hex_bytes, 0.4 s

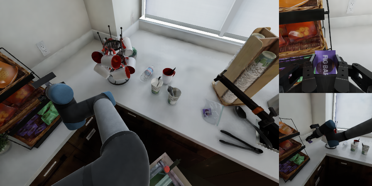R -473 542 423, -66 57 49, 60 2 80, 40. Camera 817, 0 80 60, 100 0 0

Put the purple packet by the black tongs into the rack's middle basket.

8B06388B58BD81D76E876
